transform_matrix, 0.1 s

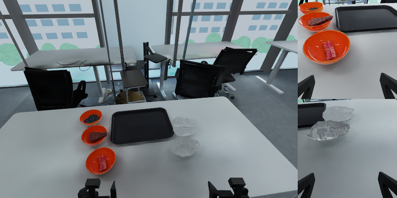R 441 -235 138, 92 1 -38, 0 -100 -3, 89. L 440 248 137, 93 1 -37, 1 -100 1, 89. Base. Camera 154 58 774, 81 0 -58, 0 -100 0
right matrix: 0.384 0.003 0.923 0.441 -0.024 -1.000 0.013 -0.235 0.923 -0.027 -0.384 0.138; gripper: 0.089
left matrix: 0.369 0.014 0.929 0.440 0.018 -1.000 0.008 0.248 0.929 0.014 -0.369 0.137; gripper: 0.089
base: 0.000 0.000 0.000

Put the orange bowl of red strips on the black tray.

right matrix: 0.382 0.002 0.924 0.441 -0.024 -1.000 0.012 -0.235 0.924 -0.026 -0.382 0.138
left matrix: 0.368 0.014 0.930 0.440 0.019 -1.000 0.007 0.248 0.929 0.015 -0.369 0.137
base: 0.010 -0.002 -0.006
